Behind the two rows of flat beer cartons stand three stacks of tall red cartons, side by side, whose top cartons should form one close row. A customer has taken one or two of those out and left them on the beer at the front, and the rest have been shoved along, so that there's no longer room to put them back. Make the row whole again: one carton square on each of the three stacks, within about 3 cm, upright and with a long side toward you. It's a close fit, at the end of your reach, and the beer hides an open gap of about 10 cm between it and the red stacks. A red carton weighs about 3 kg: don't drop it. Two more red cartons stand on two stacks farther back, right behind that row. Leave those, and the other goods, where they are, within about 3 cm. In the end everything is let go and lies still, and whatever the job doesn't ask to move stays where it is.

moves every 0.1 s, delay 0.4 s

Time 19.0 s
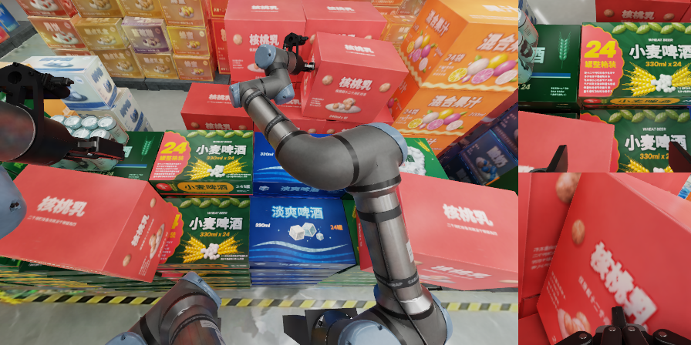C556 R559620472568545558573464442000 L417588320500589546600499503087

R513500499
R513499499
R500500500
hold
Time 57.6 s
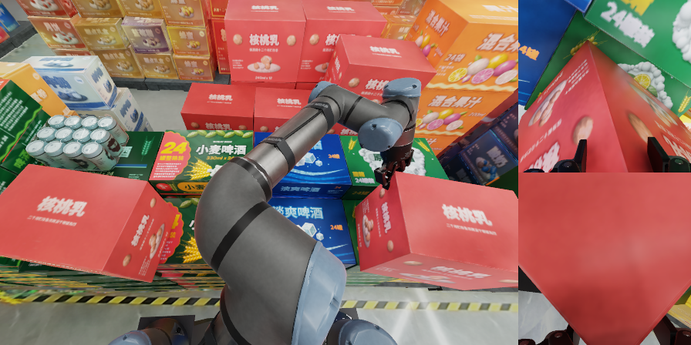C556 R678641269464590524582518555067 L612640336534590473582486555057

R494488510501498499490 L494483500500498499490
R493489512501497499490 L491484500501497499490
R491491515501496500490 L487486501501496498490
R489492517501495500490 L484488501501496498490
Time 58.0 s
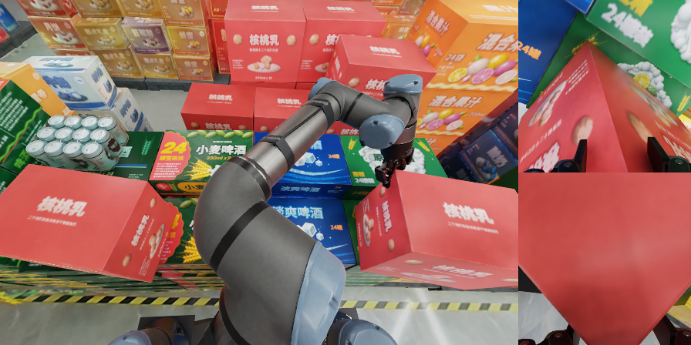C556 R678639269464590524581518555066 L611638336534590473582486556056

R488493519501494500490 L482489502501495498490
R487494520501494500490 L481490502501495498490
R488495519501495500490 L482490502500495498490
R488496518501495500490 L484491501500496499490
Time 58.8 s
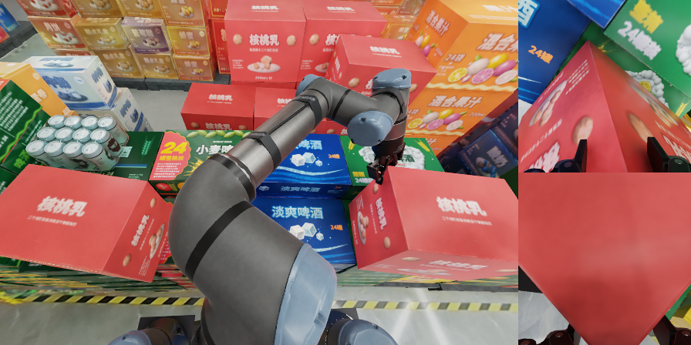C556 R674636275463590522578518560066 L603635338536590475578486561056

R495497505 L500493498
R496498504 L501493498
R497498503 L502493498
R497498503 L503493498
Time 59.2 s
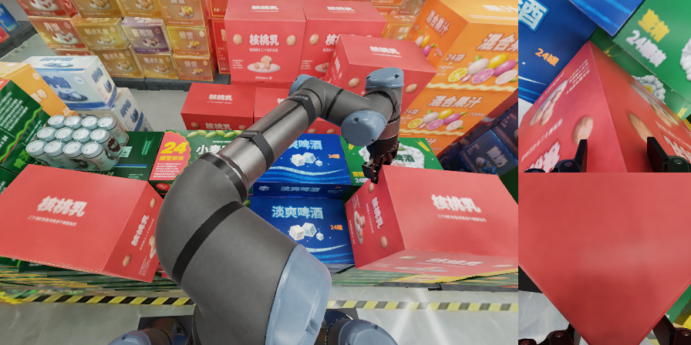C556 R673636278462590521576517563066 L600634338536590476576486563056

R497498503 L503493498
R497498503 L503493498
R497498503 L503493498
R497498503 L503493498
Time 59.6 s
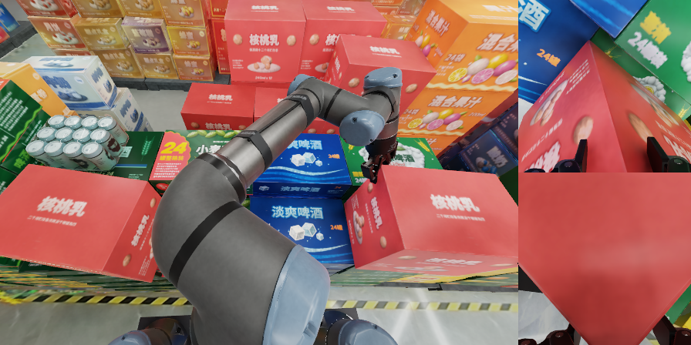C556 R672636278462590521576517563066 L599634338536590476576486564056

R497498503 L503493498
R497498502 L503493498
R497498502 L504493498
R497498502 L504493498
R493496503 L498491498
R488494503 L493489498
R481491504 L486487498501499498490
R476489505 L480485499
R469487506 L473482499
R464485507501499501490 L468480500
R459483507 L463478500
R456482507 L460477499501499498490
R454481507500498500490 L457476499
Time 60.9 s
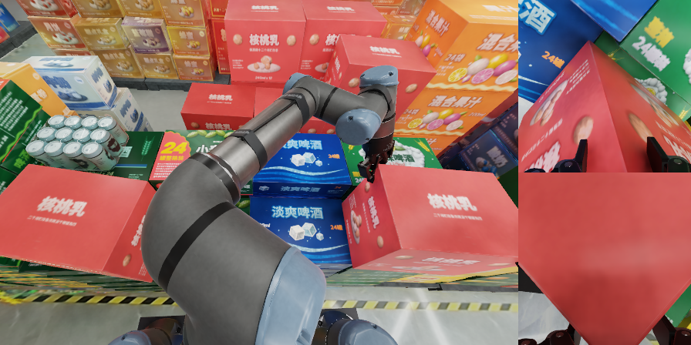C556 R669634279462590520575517563065 L595633338537590476576486564055

R452480507 L456475499
R452480507 L455475499500499499490
R451480507 L455475499
R451480507501499501490 L455475499500499499490
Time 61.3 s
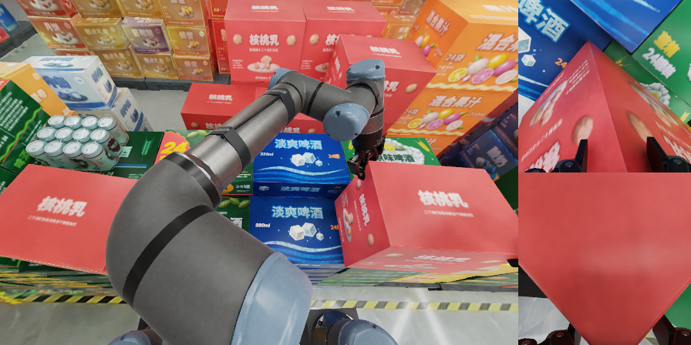C556 R660631280462590520575518564065 L586630339537590477575486565055

R451480508 L454476499
R451480508501498501490 L454476499501498499490
R451480508 L454476499
R450480508 L454476499
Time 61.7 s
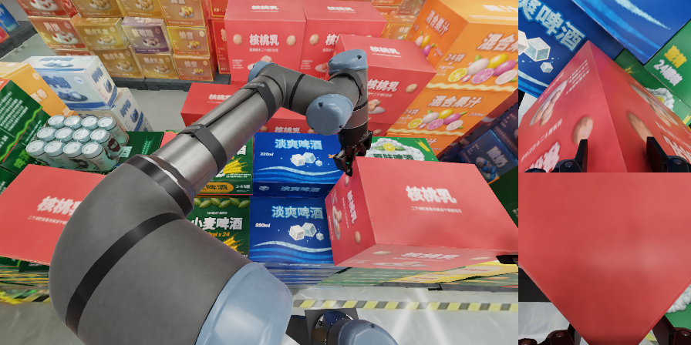C556 R649626281462590519574518565065 L575625339537590477574486565055

R450480508 L454477499
R450480507501499500490 L454477499501499498490
R450481507 L454477499
R450481508501498501490 L454477499
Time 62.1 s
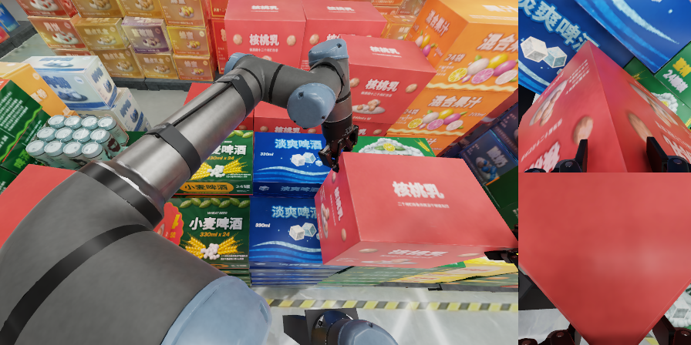C556 R639622282461590519573518566065 L563620340537590478573486566055

R450481508 L454477499500499499490
R450480508 L454476499
R450480507 L454476499
R450480507501498501490 L454477499500499499490
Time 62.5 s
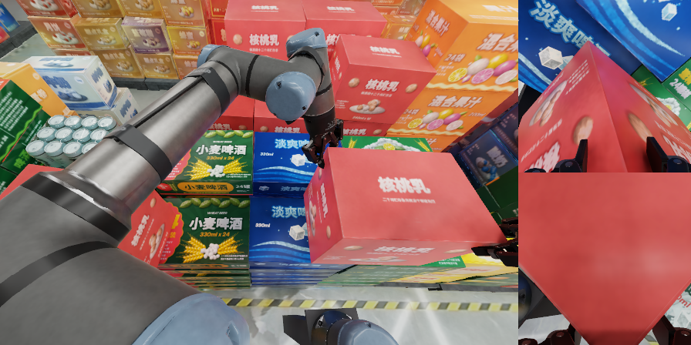C556 R627617283462591518573518566065 L551616340538590478573486567055

R450480507 L454477499
R450480508 L454478499501498499490
R450480508 L454478499
R451481509502498501490 L455478500
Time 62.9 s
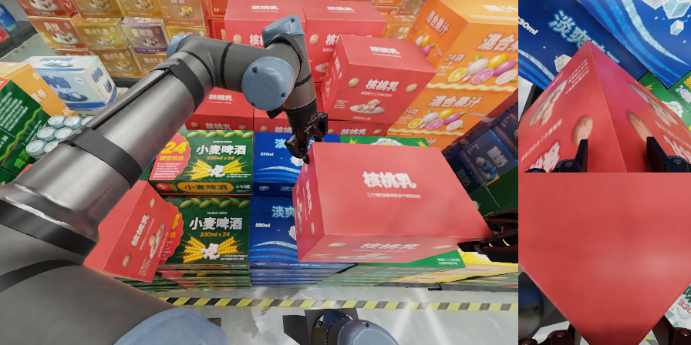C556 R616613285461590518572518567065 L540611340538590478572486568055

R451481509 L455478501
R454482514502498501490 L458480504500498499490
R457483518501497501490 L459481507
R462485525501497501490 L463483513501497499490
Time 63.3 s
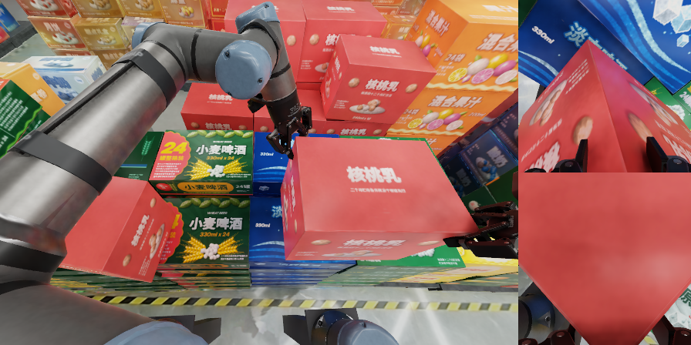C556 R605609286461590517571518568065 L528607341538590479571486569055

R466487532501496501490 L466485517501496499490
R472489540502495500490 L471487524501495499490
R476491547502495500490 L474489528501495499490
R481493553502494501490 L478492533501494499490
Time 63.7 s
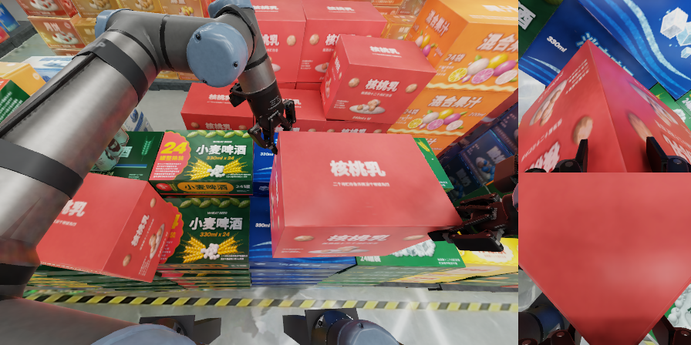C556 R595605288461590517570518569064 L517603342539590479570486570055

R484495558501494501490 L481495536500494499490
R486495561501493501490 L483496538500493499490
R487496563501493501490 L484496540500493499490
R489496564501493501490 L486496541500493499490
